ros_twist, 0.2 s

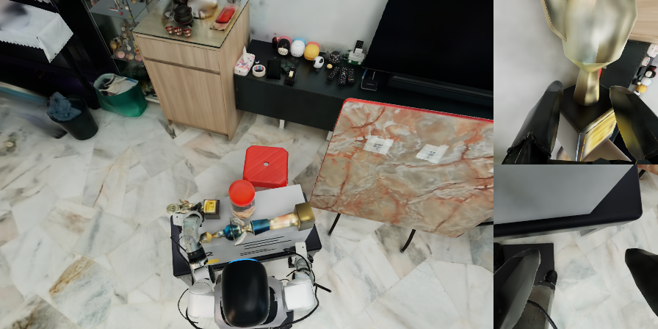R 221 -247 142, 46 -8 -88, -2 -100 8, 76. L 373 186 421, 64 -5 -76, 76 -4 64, 46. Camera -111 0 1526, 54 -2 -84, -7 -100 -2

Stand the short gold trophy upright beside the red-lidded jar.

right_twist: {linear: {x: 0.000, y: 0.000, z: 0.000}, angular: {x: 0.00, y: 0.00, z: 0.00}}
right_gripper: {position: 0.076}
left_twist: {linear: {x: 0.011, y: 0.004, z: -0.014}, angular: {x: -0.01, y: 0.05, z: 0.00}}
left_gripper: {position: 0.046}
